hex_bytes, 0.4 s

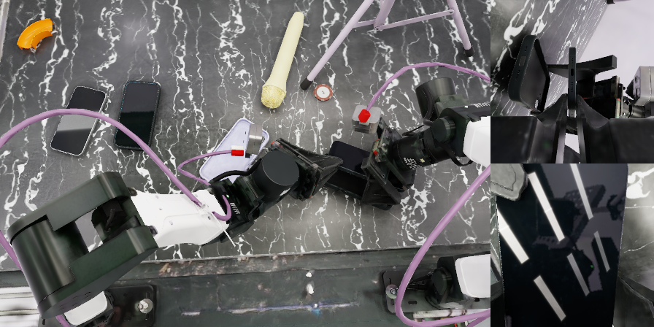R 226 766 218, -64 77 -3, 38 35 86, 75. L 147 715 240, 66 45 61, 15 -87 47, 8. Camera 798, -1 95 32, 100 1 0

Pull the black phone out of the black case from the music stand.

7E57DD8266BC8097149D27E17947C368C7F0890FFF
